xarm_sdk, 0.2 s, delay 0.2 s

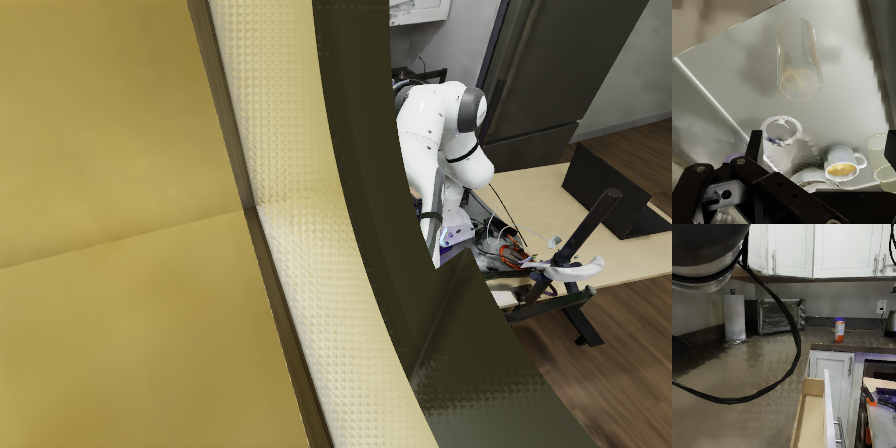R 482 535 310, 11 36 -93, -96 29 0, 88. Camera 581 812 1088, -15 -69 -71, -98 21 0
arm.set_servo_cartesian([481.8, 535.0, 309.9, 180.0, 22.3, -106.7])
arm.set_gripper_position(850)

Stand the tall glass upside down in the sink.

finish()
